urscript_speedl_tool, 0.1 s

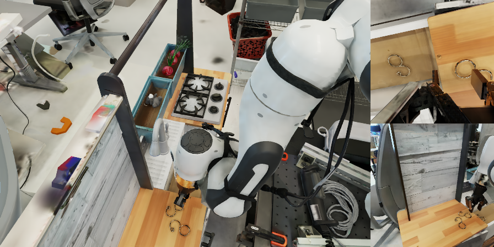R 1 782 335, -7 100 6, -42 2 -91, 48. Camera 945, 0 77 64, 100 0 0

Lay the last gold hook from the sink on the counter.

speedl(in_tool([-0.035, -0.105, 0.048, 0.00, 0.08, -0.08]), a=5)
rq_move(118)
